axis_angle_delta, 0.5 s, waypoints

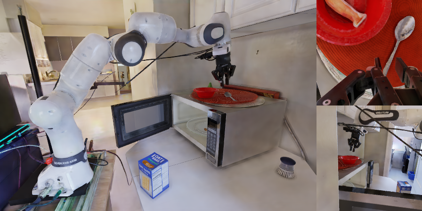R 775 173 407, 21 10 -97, 97 11 22, 29. Camera 287 -615 537, 14 95 -27, 99 -15 -4

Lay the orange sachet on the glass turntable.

position: -3.3 3.7 0.5; rotation: -0.39 0.02 0.92 25.3; gripper: 2.9
